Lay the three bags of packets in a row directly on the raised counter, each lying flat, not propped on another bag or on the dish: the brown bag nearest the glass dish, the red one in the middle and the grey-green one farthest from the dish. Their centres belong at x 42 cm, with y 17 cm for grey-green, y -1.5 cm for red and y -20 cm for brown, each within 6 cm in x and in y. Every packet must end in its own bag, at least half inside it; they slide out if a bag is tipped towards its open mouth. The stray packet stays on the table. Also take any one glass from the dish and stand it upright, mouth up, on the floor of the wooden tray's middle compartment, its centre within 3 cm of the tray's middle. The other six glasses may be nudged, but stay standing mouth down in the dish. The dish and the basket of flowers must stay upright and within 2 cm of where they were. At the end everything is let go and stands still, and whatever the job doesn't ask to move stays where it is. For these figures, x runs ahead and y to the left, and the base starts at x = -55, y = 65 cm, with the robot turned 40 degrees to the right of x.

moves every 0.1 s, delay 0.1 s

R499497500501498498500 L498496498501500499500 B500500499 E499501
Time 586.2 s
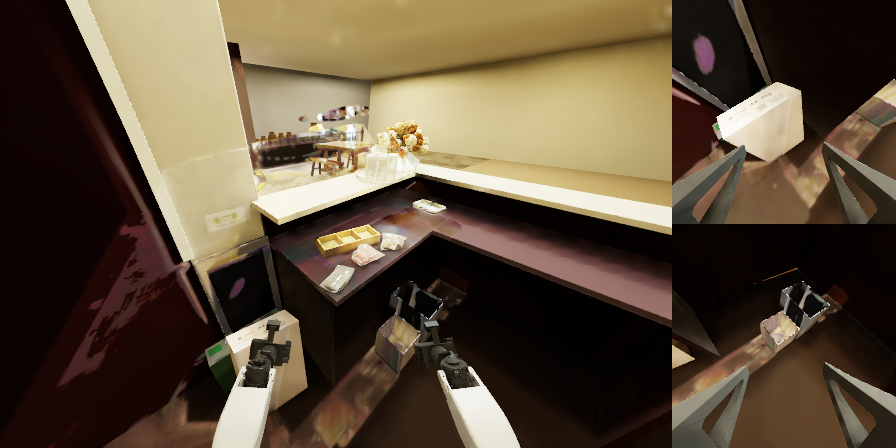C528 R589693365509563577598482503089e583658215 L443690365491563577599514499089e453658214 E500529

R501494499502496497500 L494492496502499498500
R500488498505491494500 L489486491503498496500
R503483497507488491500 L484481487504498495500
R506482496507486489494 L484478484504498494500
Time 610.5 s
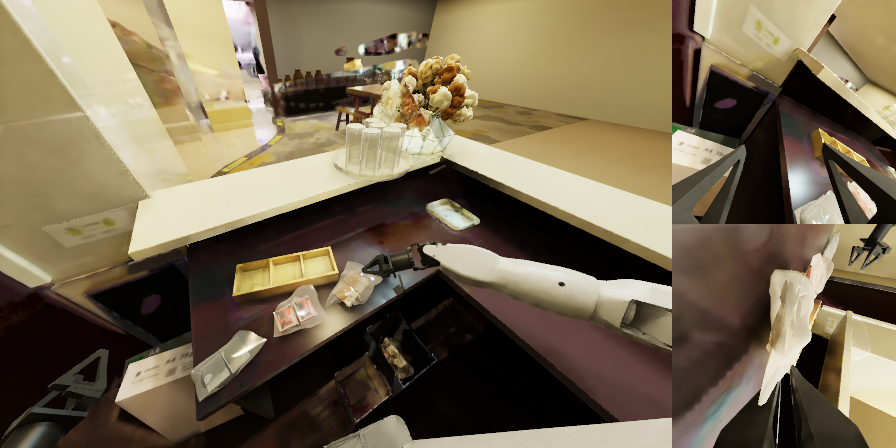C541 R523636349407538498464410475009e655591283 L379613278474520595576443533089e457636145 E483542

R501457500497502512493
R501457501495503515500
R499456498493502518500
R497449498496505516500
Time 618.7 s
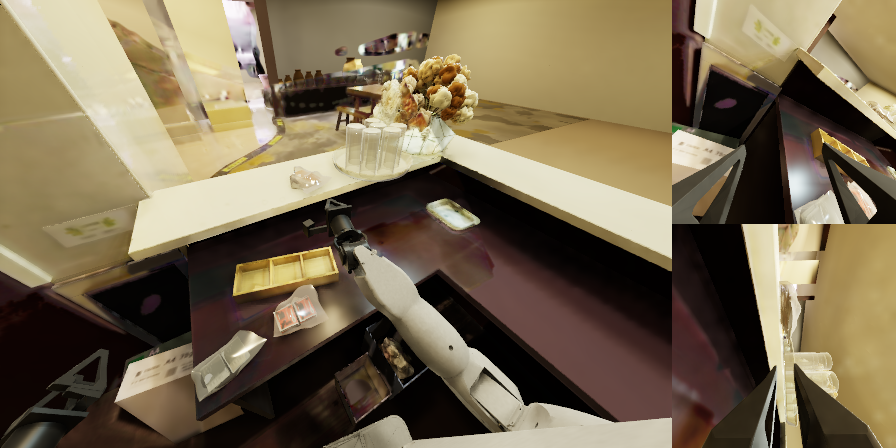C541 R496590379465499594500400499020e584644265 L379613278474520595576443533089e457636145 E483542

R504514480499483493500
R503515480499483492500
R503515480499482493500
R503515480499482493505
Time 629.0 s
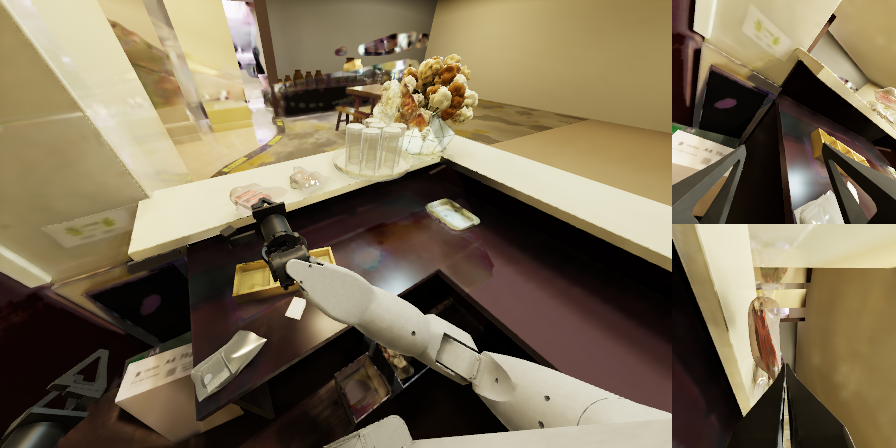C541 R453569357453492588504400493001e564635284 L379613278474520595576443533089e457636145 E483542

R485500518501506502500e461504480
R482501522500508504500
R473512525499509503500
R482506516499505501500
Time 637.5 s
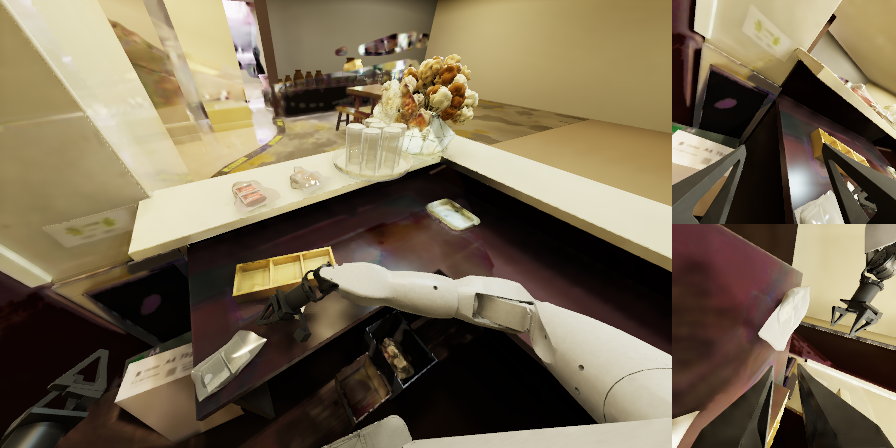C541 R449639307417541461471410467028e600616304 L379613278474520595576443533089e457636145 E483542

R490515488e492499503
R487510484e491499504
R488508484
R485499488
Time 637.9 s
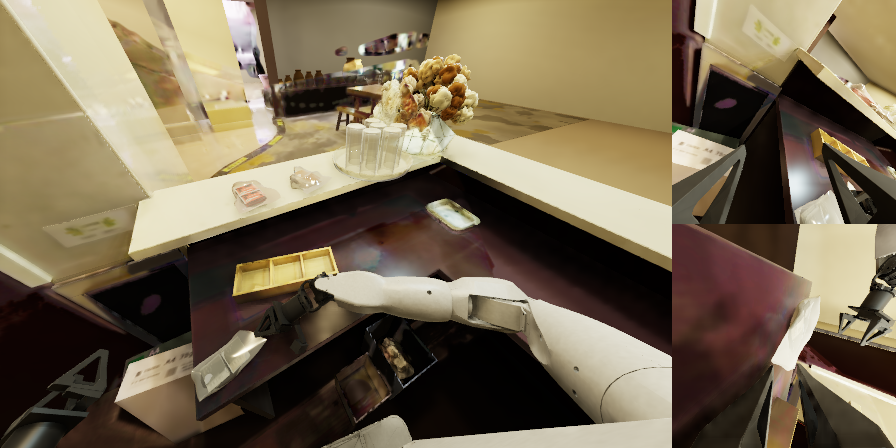C541 R446645302418541460470410468028e597617305 L379613278474520595576443533089e457636145 E483542

R484499485
R487501485
R490500487
R495502491500499500472e496498502
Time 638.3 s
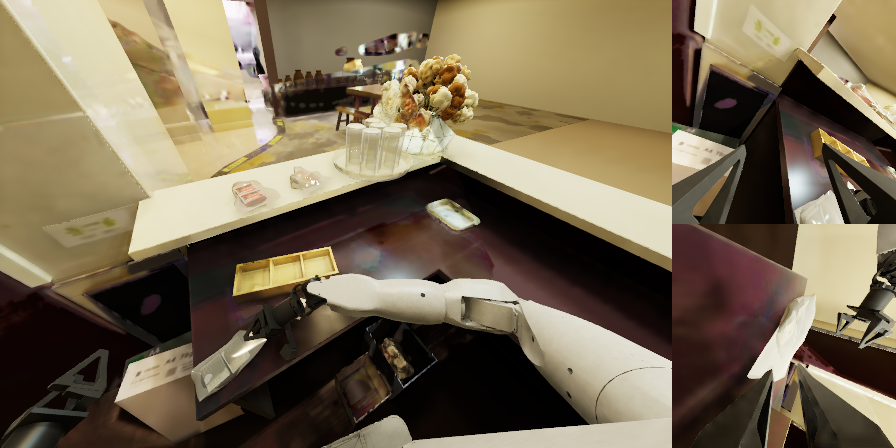C541 R441644299417541461471410467028e593618304 L379613278474520595576443533089e457636145 E483542

R498502495500499500472e499497503
R499500498500500500487
R502507502503500497492
R503510501502500497493
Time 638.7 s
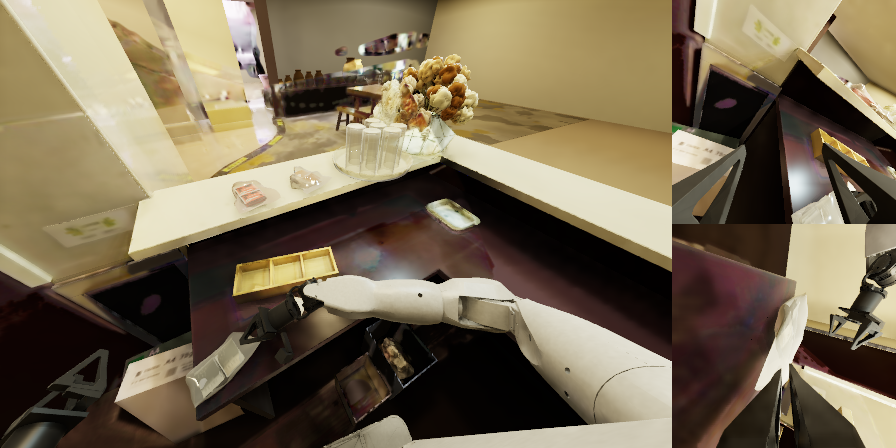C541 R438641296416536459475408469008e592618305 L379613278474520595576443533089e457636145 E483542

R504512501502500497493
R502500500502500497493
R501490499502501497493
R499473498501501499493
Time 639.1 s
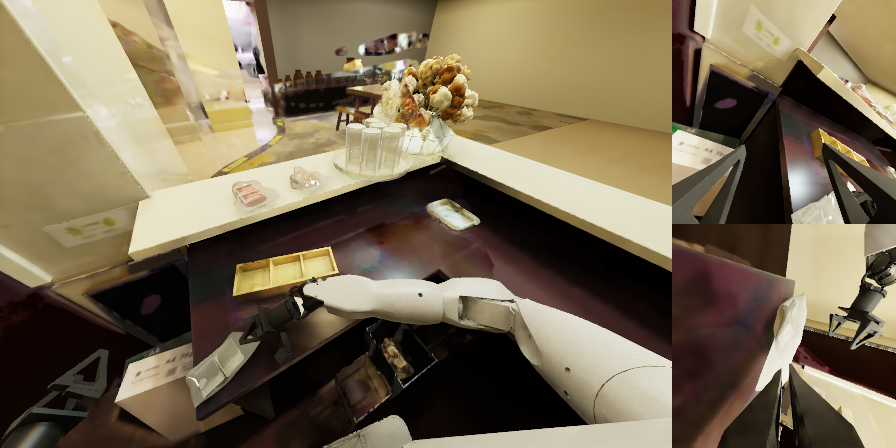C541 R438640296416537460474409469008e592617305 L379613278474520595576443533089e457636145 E483542

R498458496499500502494
R499450498494501507500
R499445499489502511500
R499440498488505513500
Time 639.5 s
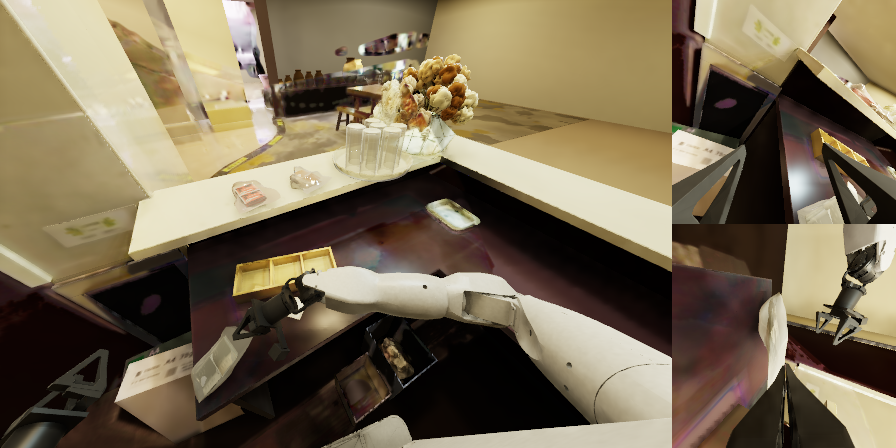C541 R438626296415534460476407473001e592615307 L379613278474520595576443533089e457636145 E483542

R499442496491508510500
R500451494495508507500
R500460495498508504500
R500477496499504502500
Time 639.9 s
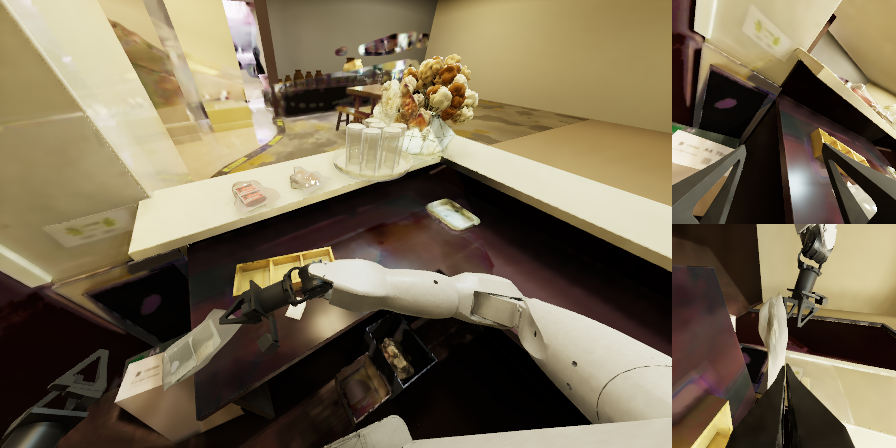C541 R437606296408521468483403485001e594615307 L379613278474520595576443533089e457636145 E483542

R500488496
R500494497
R500495498
R500495498
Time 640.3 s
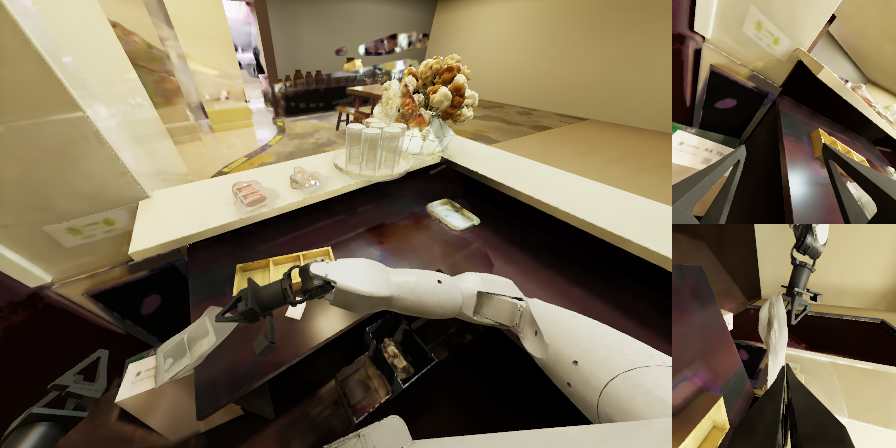C541 R438603295407521470483403485001e595615307 L379613278474520595576443533089e457636145 E483542

R500496498
R500498499
hold
hold
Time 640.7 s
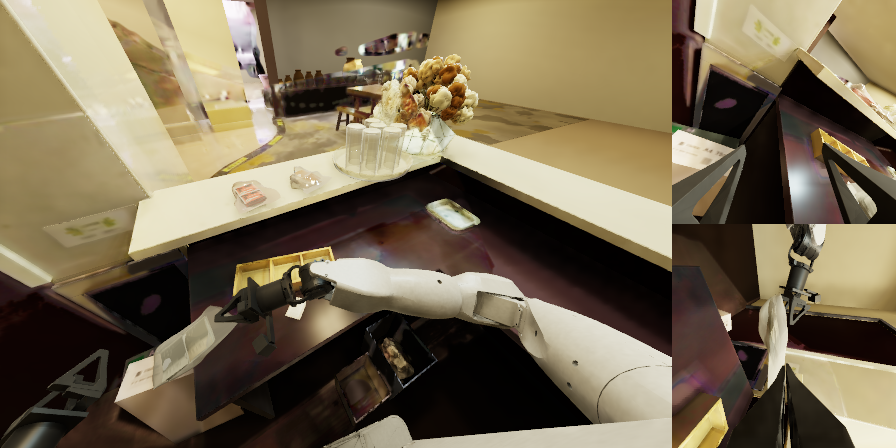C541 R438602295407520469484402486001e595615307 L379613278474520595576443533089e457636145 E483542

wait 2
R498494503500505501500
R496489505500509501500
R494482508500514502500
R493477508500517503500
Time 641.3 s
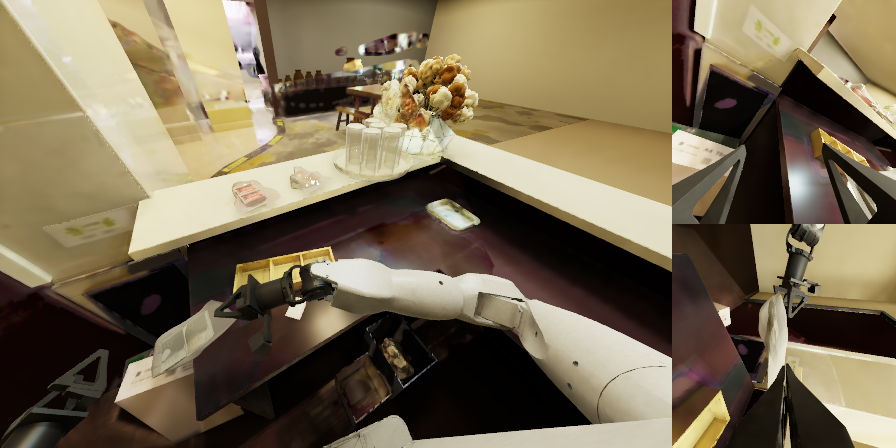C541 R437600298404519479483402487001e594616306 L379613278474520595576443533089e457636145 E483542

R491474508500518504500
R490474505500518504500
R490474506499518504500
R491473506499518504500
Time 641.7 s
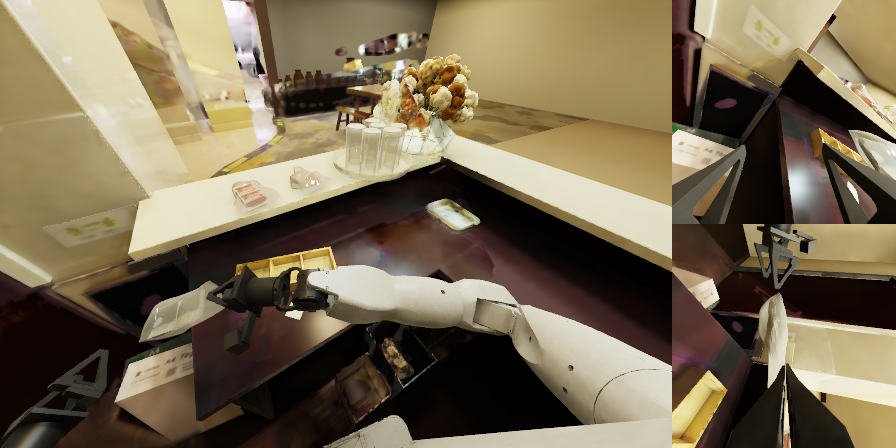C541 R434592304401515505484402492001e590619304 L379613278474520595576443533089e457636145 E483542

R491473507500518504500
R491472507500518504500
R490472507500517504500
R489472506500517504500
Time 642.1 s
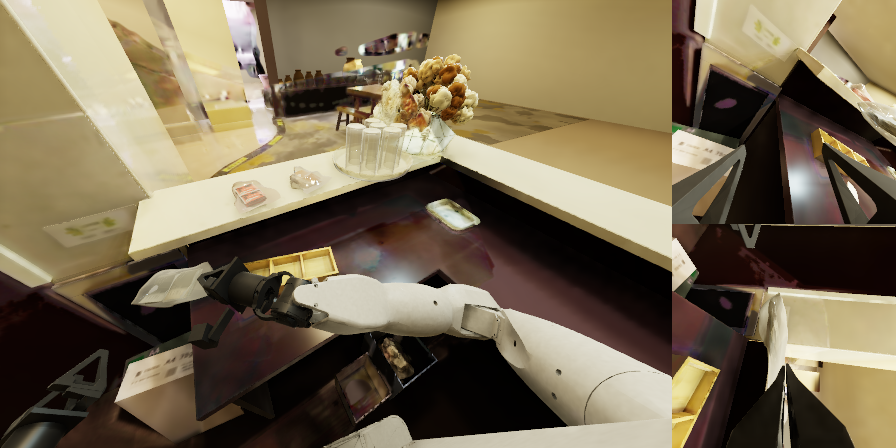C541 R431583309406511532487401496001e580621303 L379613278474520595576443533089e457636145 E483542

R487474512500518504500
R484477517500517504500
R481487524500514503500e461505490
R479496529501512503500e465510484
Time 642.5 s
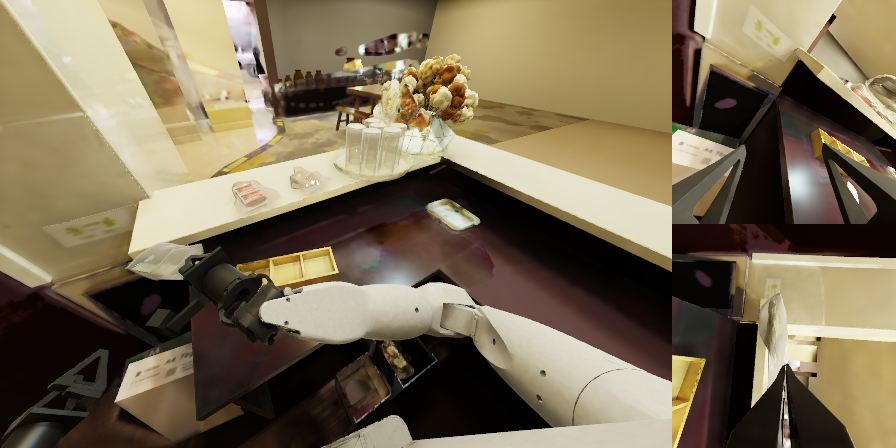C541 R427574315416507554491400499001e567621303 L379613278474520595576443533089e457636145 E483542

R479502530499511503500
R486506516498507500500
R487501517500507501500e476509482
R484497524501509502500e469511477
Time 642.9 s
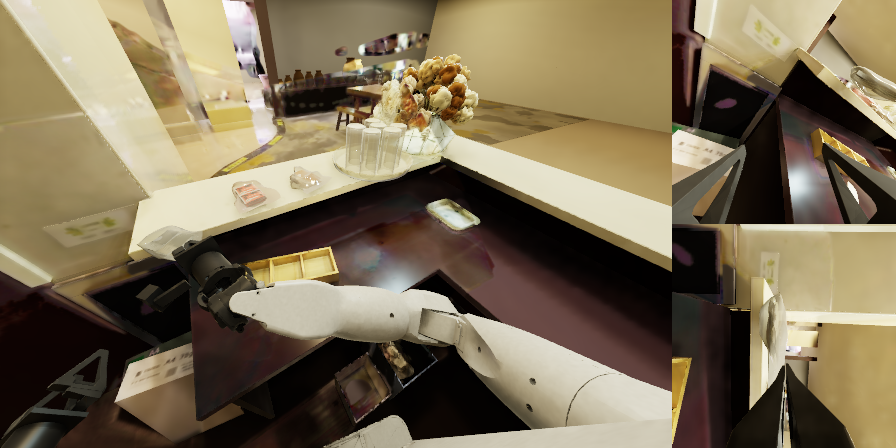C541 R420575326425506565492400500001e556623298 L379613278474520595576443533089e457636145 E483542

R479502530499511503500
R483507514498506501500
R485501517500506501500e475503484
R484498525500509502500e468501482
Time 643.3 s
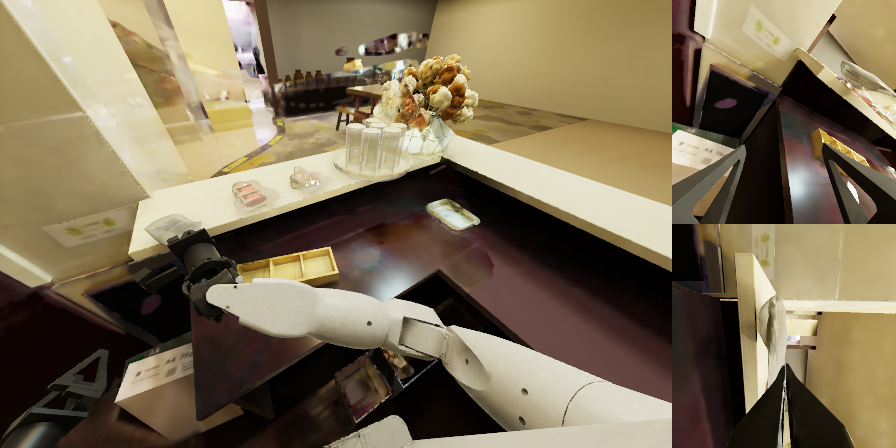C541 R414576335433504574494400500001e546625292 L379613278474520595576443533089e457636145 E483542

R480501531499512503500
R483504513499506501500
R485502512500504501500
R488500517501504501500e479498488
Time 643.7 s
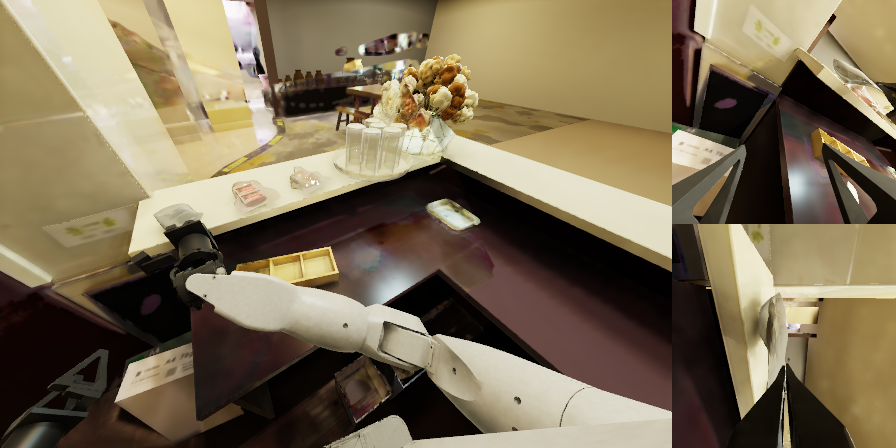C541 R408577345441503581497400501001e536624287 L379613278474520595576443533089e457636145 E483542

R489504522500505501500e479498487
R489503513499504501500
R490507505
R492506504
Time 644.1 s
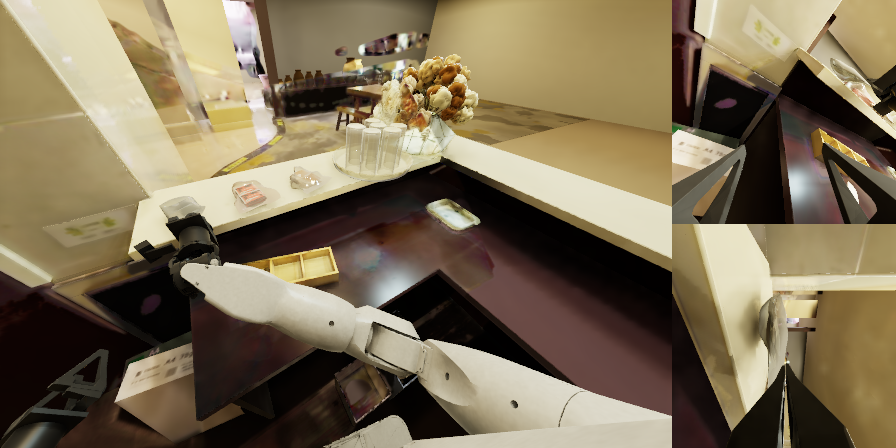C541 R405578353447502585498400501001e530623285 L379613278474520595576443533089e457636145 E483542

R495505504
R496506504
R497504504
R497502502
